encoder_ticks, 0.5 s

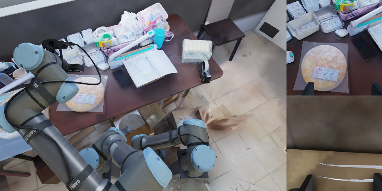R joints 1 -223 -71 35 57 -122, 269 14 -674, 52 16 -84, -47 87 -12, 88. L joints -46 -53 -109 -85 71 41, 375 339 444, 51 1 -86, 0 -100 -1, 87. Camera -105 16 1074, 47 -1 -88, -3 -100 0
2064,-490,1237,2442,2693,658,88,1530,1445,808,1079,2858,2510,87

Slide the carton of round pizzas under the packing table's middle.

2059,-488,1234,2445,2694,653,88,1530,1445,808,1079,2858,2510,87
